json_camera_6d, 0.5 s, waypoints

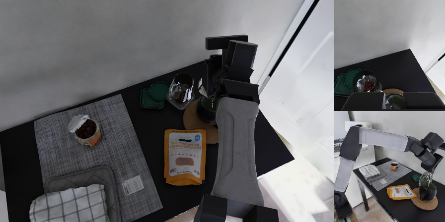R 138 -81 696, -5 -39 92, 100 -8 2, 2. Camera 780, 0 -48 -88
{"arm": {"position": [0.138, -0.081, 0.696], "rotation": [-0.069, -0.916, -0.395, 0.996, -0.085, 0.023], "gripper": 0.002}}

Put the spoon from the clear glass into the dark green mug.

{"arm": {"position": [0.136, -0.065, 0.704], "rotation": [-0.061, -0.904, -0.424, 0.997, -0.075, 0.016], "gripper": 0.000}}
